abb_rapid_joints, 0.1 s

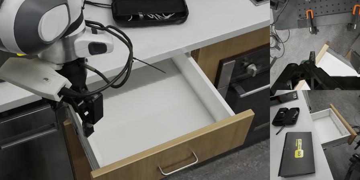R joints -3 -39 6 -158 -5 108 9, 273 -14 150, -20 -15 -97, 9 98 -17, 62. Camera -77 -334 804, 57 30 -76, 47 -88 0
MoveAbsJ [-3.1,-39.5,6.4,-158.2,-4.6,108.0,9.3], vmax, fine, tool0;
g_MoveTo 61.8;

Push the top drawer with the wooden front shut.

MoveAbsJ [-6.9,-37.3,-5.0,-162.5,-10.6,122.7,-7.8], vmax, fine, tool0;
g_MoveTo 20.8;
